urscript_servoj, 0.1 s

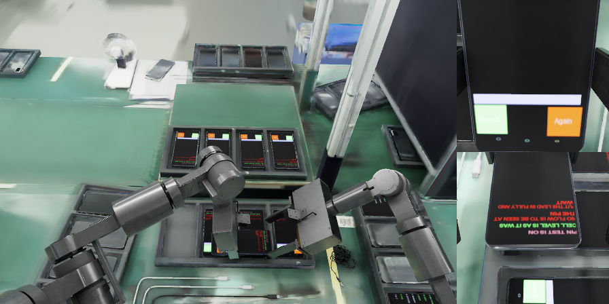R joints 147 -79 -116 -56 72 91 -68, 548 -92 85, 0 71 -70, 100 1 0, 94. L joints -138 -106 150 -61 -39 90 28, 546 8 59, 0 -18 -98, -100 -2 0, 74. Camera 23 47 914, 71 -2 -71, 0 -100 3
servoj([2.5587, -1.3809, -2.0218, -0.9789, 1.2575, 1.5944, -1.1899]) # right
rq_move(1) # right
servoj([-2.4070, -1.8519, 2.6236, -1.0725, -0.6824, 1.5624, 0.4807]) # left
rq_move(55) # left

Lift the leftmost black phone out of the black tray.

servoj([2.5483, -1.4091, -2.0373, -0.9488, 1.2435, 1.5574, -1.2085]) # right
rq_move(3) # right
servoj([-2.4090, -1.8519, 2.6216, -1.0763, -0.6810, 1.5590, 0.4785]) # left
rq_move(87) # left
